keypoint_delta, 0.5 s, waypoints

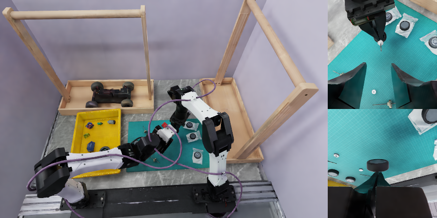R 68 874 467, -4 100 -8, 86 -1 -52, 1. L 14 811 392, 59 40 70, 71 17 -69, 43. Camera 972, 1 82 57, 100 -1 0

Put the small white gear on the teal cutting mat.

R490501503501500495493500500 L510519513494493510498492501
